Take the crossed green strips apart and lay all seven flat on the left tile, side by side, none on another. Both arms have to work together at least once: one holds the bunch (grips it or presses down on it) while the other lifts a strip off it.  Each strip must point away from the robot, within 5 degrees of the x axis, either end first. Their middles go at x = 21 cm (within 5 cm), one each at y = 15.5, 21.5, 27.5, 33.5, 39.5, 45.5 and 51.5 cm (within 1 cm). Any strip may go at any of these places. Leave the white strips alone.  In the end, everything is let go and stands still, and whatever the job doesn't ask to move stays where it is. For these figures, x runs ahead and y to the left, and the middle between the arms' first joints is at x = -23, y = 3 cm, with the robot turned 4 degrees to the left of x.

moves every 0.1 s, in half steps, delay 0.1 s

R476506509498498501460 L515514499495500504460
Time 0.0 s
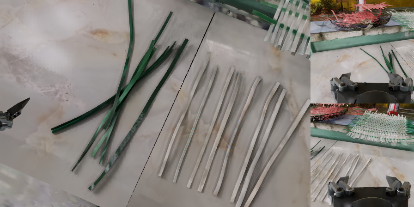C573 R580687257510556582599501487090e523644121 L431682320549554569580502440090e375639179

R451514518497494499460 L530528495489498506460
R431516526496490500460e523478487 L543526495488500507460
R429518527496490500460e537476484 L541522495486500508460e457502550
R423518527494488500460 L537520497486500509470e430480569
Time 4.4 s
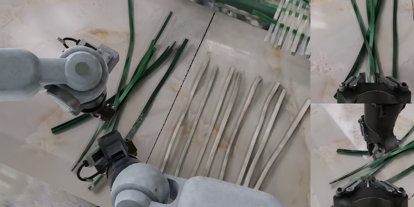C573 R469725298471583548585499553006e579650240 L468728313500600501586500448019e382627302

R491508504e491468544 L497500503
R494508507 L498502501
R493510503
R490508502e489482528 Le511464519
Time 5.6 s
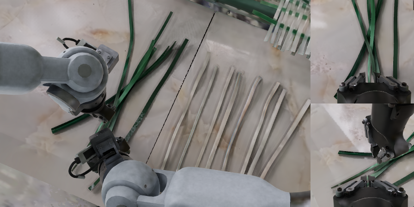C573 R465728299471583548585499552006e576645249 L468729313500600501586501448019e384619306

hold
hold
R497504497 L499502498
R496508495 L497506497498498501500
R495510493 L496508495
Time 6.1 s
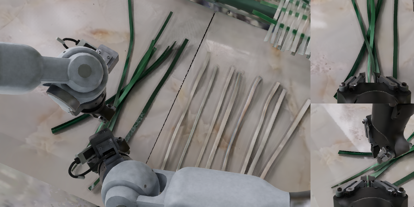C573 R465728299471583548585499553006e576645250 L468729313500600501586501449019e385619306

R495510491e493496509 L494512496500496500500
R493510492e492494512 L494512496e505486507
R496510495 L494512496e508482510
R499510496 L496508501
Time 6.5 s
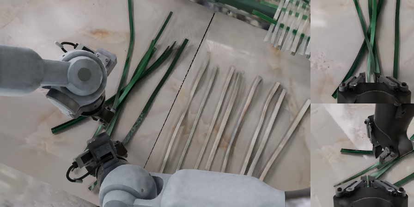C573 R464730297471583548585500553006e574645251 L467731312500600501587500450019e385618307

R498510494 L497510503
R495510493 L498510505
R495510493 L498510501
R496508495 L497512499e510490509
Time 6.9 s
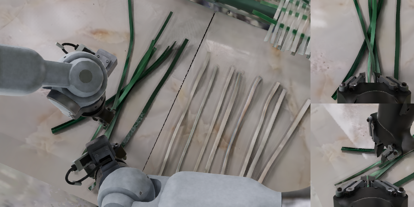C573 R463732296471583548585499553006e574646251 L467732312500600501587500450019e386617308

R499506496 L496510501e510486509
L496506506
L498506505
L499506503
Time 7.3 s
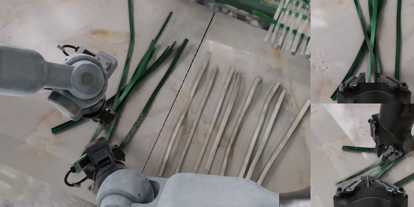C573 R463733296471583548585500553005e573646251 L467734311500600501587500450019e387615309

L497508503
L496508501e509488507
L496508501e510486509
L498506505
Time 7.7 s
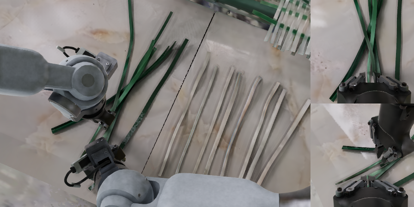C573 R463733296471583548585499553005e573646251 L467735311500600501587500450019e388615309

L497506503
L499506503
L497506503
L496508501
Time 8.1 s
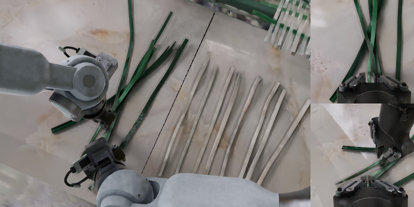C573 R463733296471583548585499553005e573646251 L467735312500600501587500450019e389614310

L496508501e511490507
L498508501e512486508
L497506503
L495508504
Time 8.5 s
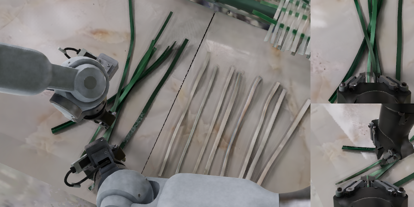C573 R463733296471583548585499553005e573646251 L467736311500600501586500450019e390613311

L500500500
hold
L498498501
hold
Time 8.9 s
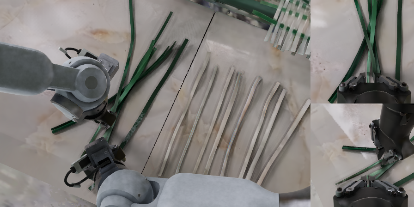C573 R463733296471583548585499553005e573646251 L468736311500600501587500450018e391613311

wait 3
R500502500
R500504500
R500506500
R500506500
R497506499
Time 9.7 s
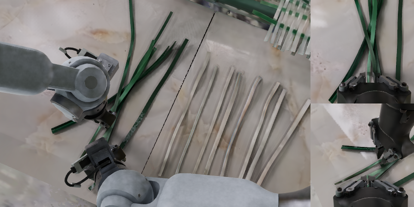C573 R463733296471583548585499552005e573647251 L467736311500600501587501450018e391613311

R497506499
R497506499
R500506500
R499506498
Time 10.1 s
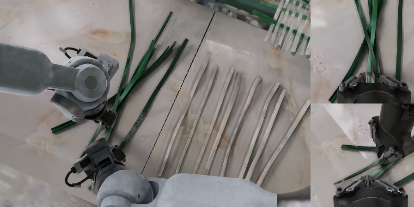C573 R463735296471583548585499552005e573647250 L467736311500600501587501450018e391613311

R499506498
R499506498
R500506500
R498506501
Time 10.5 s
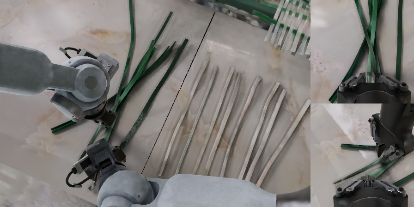C573 R463736296471583548585499552005e572647250 L467736311500600501587501450018e391613311

R497506499
R497506499
R499506498
R500500500
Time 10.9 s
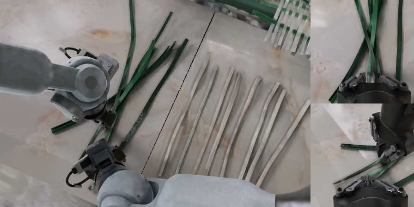C573 R463736296471583548585499552005e572648250 L467736311500600501587501450018e391613311

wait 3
R500502500 L498502501
R500504500 L494504502
L494504502499500498482
L496504501499500498482
L498504501500500500490
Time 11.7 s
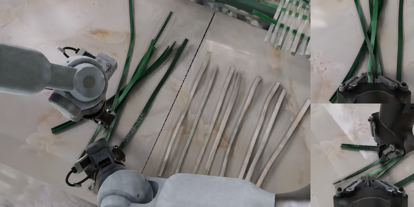C573 R462736296471583548585499553005e572648250 L467736312501600501587500450009e390612311

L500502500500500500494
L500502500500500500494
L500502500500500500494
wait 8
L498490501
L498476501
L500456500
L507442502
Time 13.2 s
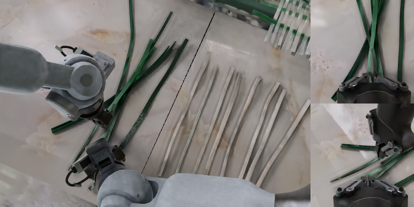C573 R462736296471583548585499553005e572648250 L466734311500600500587500450007e389611310

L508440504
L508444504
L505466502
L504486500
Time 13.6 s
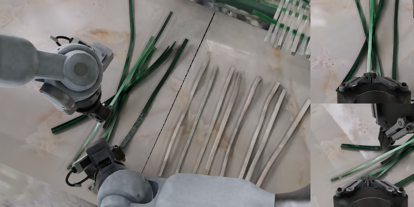C573 R462736296471583548585499553005e572648250 L466724312500600501587500450001e386607310

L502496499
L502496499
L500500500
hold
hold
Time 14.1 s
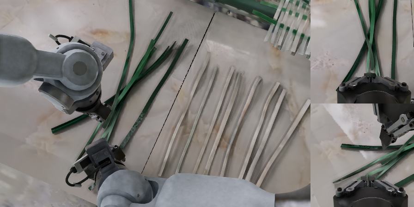C573 R462736296471583548585499553005e572648250 L466723312501600501587500450000e386606310

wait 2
L507504519502496499521
L514506537502494499521
L521508561506488498518
L524510570509484496505
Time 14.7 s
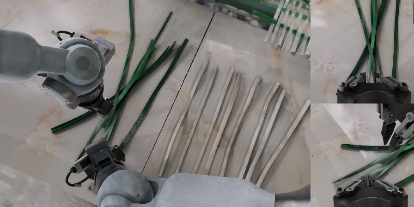C573 R462736296471583548585499553005e572648250 L468724316501600502588500452019e387607311

L523512568510482498500
L524512570510482498500
L525510572509480496500
L526510574511478496500
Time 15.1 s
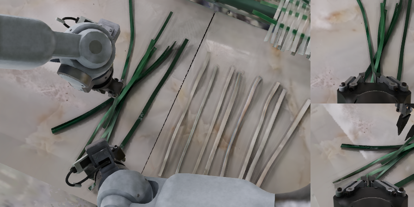C573 R462736296471583548585499553005e572648250 L473727330502600509593501463021e392609313

L515508546507486497500
L514506537504490499500e511522500
L514506544504488499500e513526500
L517506545506488498500
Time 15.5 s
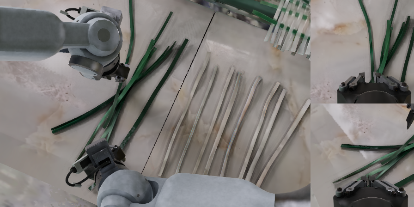C573 R462736296471583548585499553005e572648250 L476728339503599514596501473021e395611313

L512506538506492498500
L509504531504494499500
L507502519
L508502514502496499500
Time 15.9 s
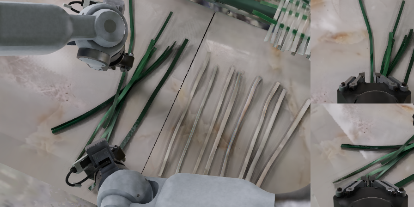C573 R462736296471583548585499553005e572648250 L478729346503599517598501478021e397614314

L508502514
L506500517
L506500517502496499500e504516499
L508500514e504516499
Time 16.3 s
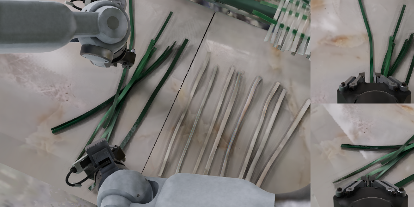C573 R462736296471583548585499553005e572648250 L479730348503598518598501480021e399614314

L507502512
L504500511
L503500507
L503500503
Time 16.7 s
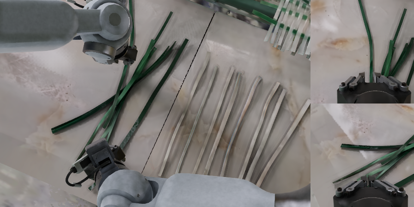C573 R462736296471583548585499553005e572648250 L479730350503598518598501481021e399616314

L503500503
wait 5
L504504499
L506508498
L507512497500498500500
L504510499
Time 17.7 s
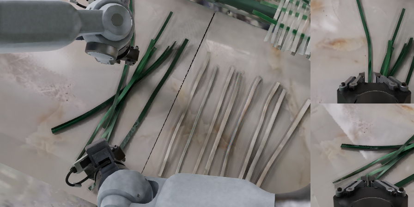C573 R462736296471583548585499553005e572648250 L481731350503598518598501481021e400617314

L502510499
L500512500
L498512501
L497512499
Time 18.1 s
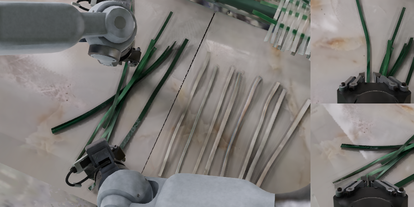C573 R462736296471583548585499553005e572648250 L482733350503598518598500481021e401618315

L498510501
L497510499
L497508499e497512497
L497508499
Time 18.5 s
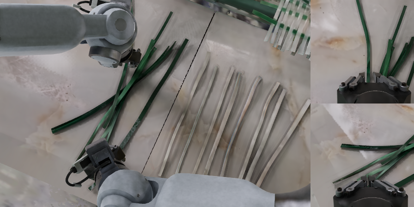C573 R462736296471583548585499553005e572648250 L482735350503598518598500481021e402619314

L498506501
L497504503
L500504500
L500506500
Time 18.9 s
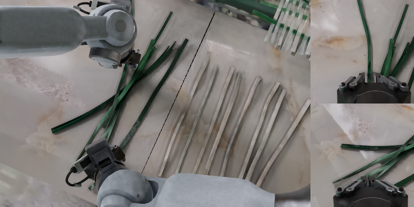C573 R462736296471583548585499553005e572648250 L481736350503598518598501482021e402620314

L500506500
L498506501
L499506498
L500500500
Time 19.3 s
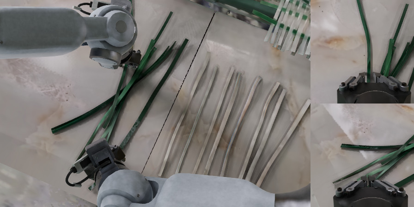C573 R462736296471583548585499553005e572648250 L481736350503598518598500482021e402620314

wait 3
L497500499
L495500498
L495502498
L497504497
L497504497500500500479
L497504497500500500479
L497504499500500500488
L497502499500500500495
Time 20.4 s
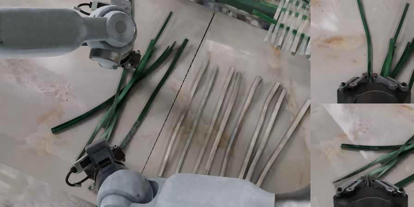C573 R462736296471583548585499553005e572648250 L481737350503598518598500482006e402621314

L497502499500500500494
L497502499500500500494
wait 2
L497480499
L496458500
L475450507502504499494
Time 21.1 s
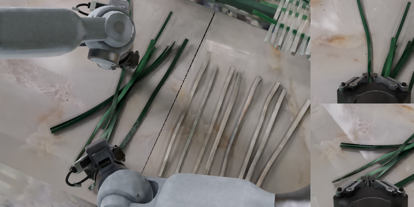C573 R462736296471583548585499553005e572648250 L480735350502598518598501482006e400620314

R502504499 L456454512502506499494
R503504497 L445464512502506499494
R503506497 L446478510501510497494e444486476
R503506497 L439488508499512498494
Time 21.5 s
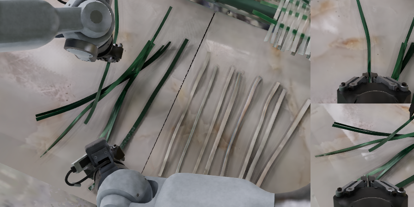C573 R462736297471583548585499553005e572648251 L470728351503598518597501478006e391615311

R503506497 L431494509500510500494
R503504497 L456494508502508499494
R503504497 L457494505500510500494
R503504497 L447494507499514498494
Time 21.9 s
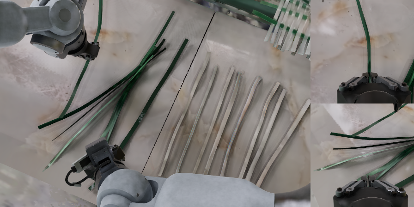C573 R462736297471583548585499553005e572648251 L458728352504598518596501471006e381612306

R501502497 L427494515502512499494
R502502499 L452496509500508500494
L458494507500508500494e478474487
L445494512502512499494e471470481
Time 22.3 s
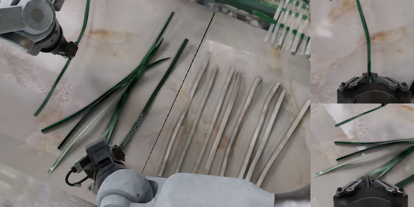C573 R462736296471583548585499553005e572648250 L447728353506598517593501463006e373609301

L420494515501512502494
L450496508500508500494
L454494513502506499494
L443494513500510500494
